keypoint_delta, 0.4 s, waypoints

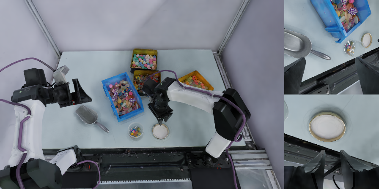R 104 767 324, -3 100 -1, 86 3 51, 26. L -262 635 367, 48 67 56, 85 -51 -13, 84. Camera 859, 0 85 53, 100 -1 0

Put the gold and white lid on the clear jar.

R526536501505502503508499498 L500500500504497499496502501
